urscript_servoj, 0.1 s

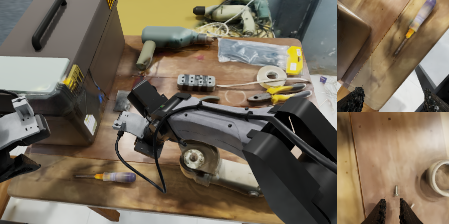R joints 50 122 85 -29 -14 -27, 281 90 37, 7 44 -89, 98 -18 -1, 16. L joints -1 56 64 -84 12 53, 165 274 213, 24 -20 -95, -82 -57 -8, 59. Camera 12 -47 636, 54 11 -84, 11 -99 -6
servoj([0.8774, 2.1276, 1.4820, -0.5091, -0.2392, -0.4726]) # right
rq_move(211) # right
servoj([-0.0221, 0.9750, 1.1233, -1.4594, 0.2014, 0.9166]) # left
rq_move(94) # left

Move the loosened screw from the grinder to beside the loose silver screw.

servoj([0.8577, 1.9718, 1.5737, -0.7371, -0.2448, -0.4919]) # right
rq_move(213) # right
rq_move(93) # left
